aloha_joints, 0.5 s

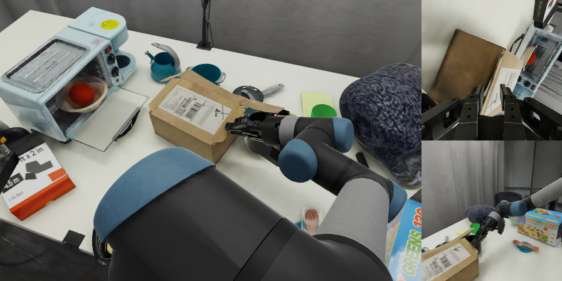R joints -199 -58 94 -109 -30 135, 682 131 137, 15 87 -47, -35 49 79, 25. Camera 164 -2 777, 57 22 -79, 36 -93 0
[-3.478, -1.018, 1.648, -1.910, -0.520, 2.363, 0.29]

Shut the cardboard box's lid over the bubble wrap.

[-3.528, -1.073, 1.623, -1.752, -0.539, 2.272, 0.29]
